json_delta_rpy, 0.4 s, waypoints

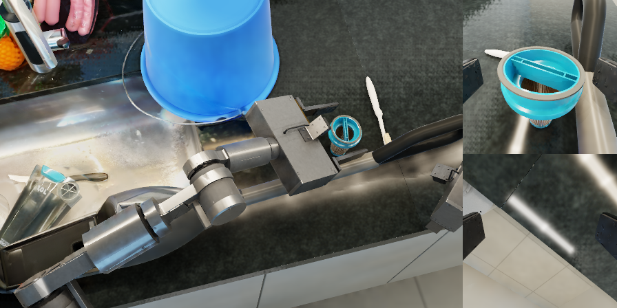R 321 -424 199, -2 1 -100, 67 -74 -2, 94. L 490 -281 230, 19 -87 -45, -98 -22 0, 94. Camera 78 32 1266, 37 -9 -92, -24 -97 0

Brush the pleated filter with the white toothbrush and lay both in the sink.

{"right": {"position": {"x": -0.1, "y": -0.1, "z": 0.0}}, "left": {"position": {"x": 0.4, "y": -0.2, "z": 0.0}, "grip": 0.34}}
